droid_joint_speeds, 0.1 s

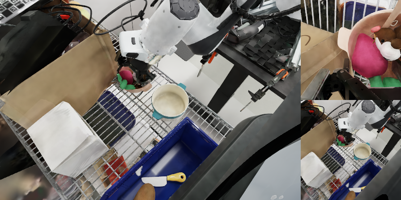R joints 1 54 -18 -97 -22 169 0, 710 -210 57, 28 -37 -89, -19 89 -42, 70. Camera 893 129 611, -30 -34 -89, -76 65 0

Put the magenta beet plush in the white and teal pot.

[0.00, 0.00, 0.00, 0.00, 0.01, 0.01, 0.00, 0.21]
